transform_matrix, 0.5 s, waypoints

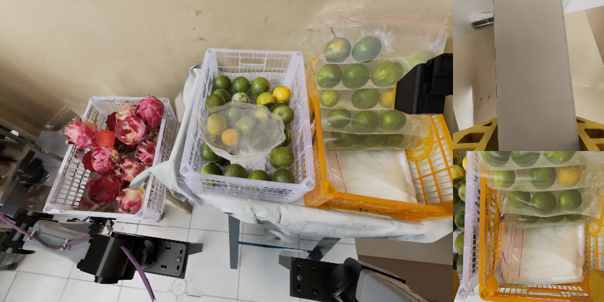R 277 -269 990, 47 2 -88, 3 -100 -1, 93. L 156 611 349, 82 25 -52, -13 96 24, 41. Camera 58 -5 1238, 40 12 -91, 13 -99 -7
right matrix: 0.881 0.031 0.472 0.277 0.024 -0.999 0.022 -0.269 0.472 -0.008 -0.881 0.990; gripper: 0.093
left matrix: -0.558 -0.134 0.819 0.156 0.129 0.961 0.245 0.611 -0.820 0.242 -0.518 0.349; gripper: 0.041

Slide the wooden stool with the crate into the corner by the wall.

left matrix: -0.528 -0.052 0.847 0.194 0.224 0.954 0.199 0.597 -0.819 0.295 -0.492 0.355; gripper: 0.000
